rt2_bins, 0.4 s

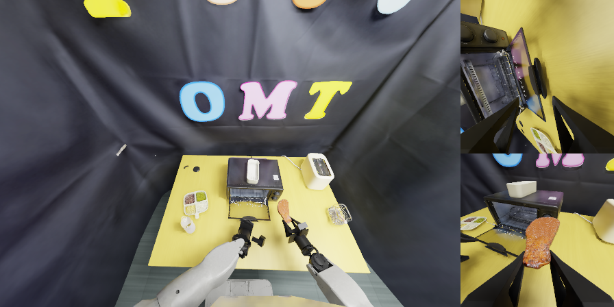R 411 -243 171, 92 29 -27, 31 -95 0, 41. L 405 -32 107, 62 -27 -73, -68 27 -68, 57. Base. Camera 161 59 995, 66 0 -75, 0 -100 0

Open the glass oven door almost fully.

0 126 135 121 127 132 126 255 126 132 131 118 125 134 91 128 128 128
